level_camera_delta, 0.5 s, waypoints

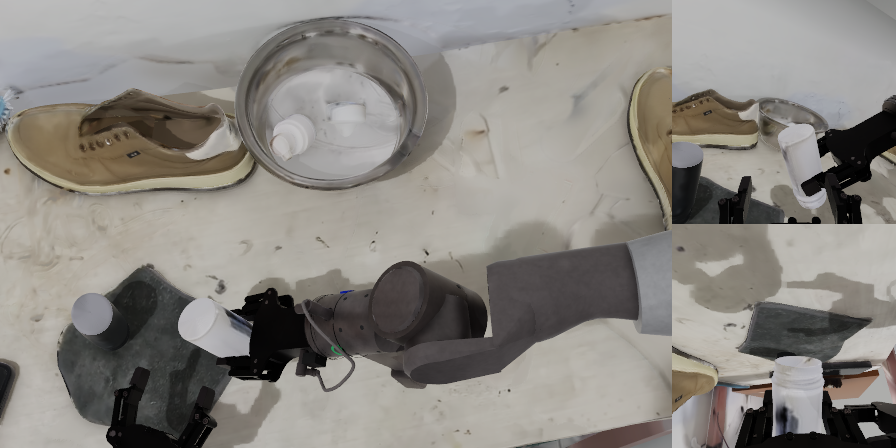R -104 942 205, -71 70 8, -17 -6 -98, 43. L -162 916 149, 31 -6 95, 89 -33 -31, 70. Camera 1053, 0 94 33, 100 0 0

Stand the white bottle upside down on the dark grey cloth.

R492500499511489512457 L508494499501504495501
